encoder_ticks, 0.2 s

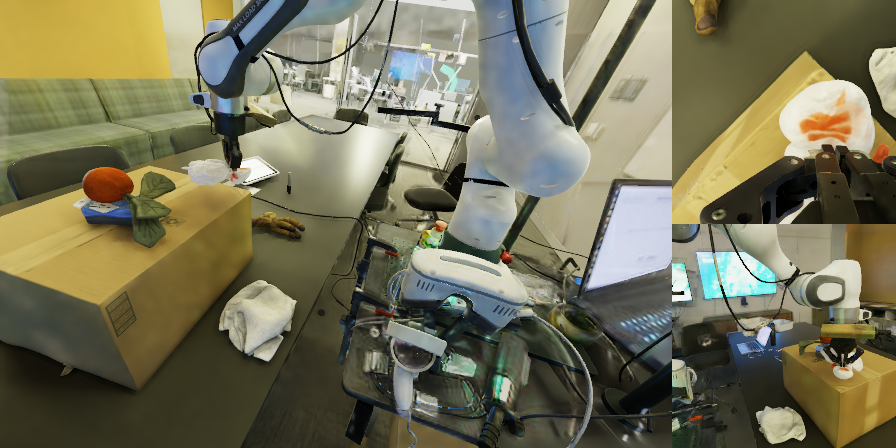R joints 16 26 -20 -108 11 134 -57, 635 -34 319, 1 -2 -100, -73 68 -2, 1. Camera 198 564 625, 17 -84 -52, -95 -28 15
2228,2342,1819,816,2173,3573,1394,1

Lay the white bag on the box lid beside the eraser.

2230,2354,1822,842,2189,3553,1409,0
